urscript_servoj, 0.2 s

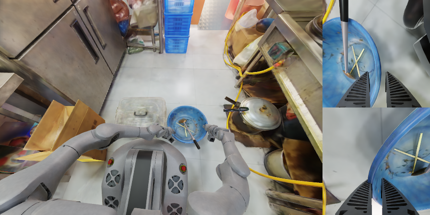R joints -24 -47 -51 -43 -112 24 -10, 533 -491 129, 49 3 -87, 11 99 9, 25. L joints -6 -2 117 -59 0 21 -27, 426 -176 152, 20 -32 -93, -65 67 -37, 45. Camera 125 -138 1208, 48 7 -87, 7 -100 -4
servoj([-0.4178, -0.8246, -0.8890, -0.7425, -1.9543, 0.4108, -0.1758]) # right
rq_move(201) # right
servoj([-0.1061, -0.0311, 2.0367, -1.0381, -0.0056, 0.3610, -0.4666]) # left
rq_move(160) # left

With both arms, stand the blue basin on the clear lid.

servoj([-0.4180, -0.8245, -0.8890, -0.7428, -1.9543, 0.4099, -0.1758]) # right
rq_move(224) # right
servoj([-0.0812, -0.0637, 2.0370, -0.9614, -0.0010, 0.3201, -0.4632]) # left
rq_move(161) # left
